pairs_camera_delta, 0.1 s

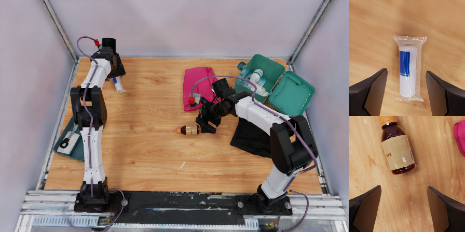R 125 31 1016, -59 29 75, 24 -82 51, 66. L -293 -194 1173, -20 -5 98, 92 -34 17, 57. Camera 979, -1 -50 -87

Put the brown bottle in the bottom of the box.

R: position x=-27 y=-4 z=-5 rotation rx=+1.4 ry=-5.3 rz=-7.1 grip=+1 | L: position x=-1 y=-5 z=-4 rotation rx=+0.6 ry=-1.1 rz=-0.3 grip=+1
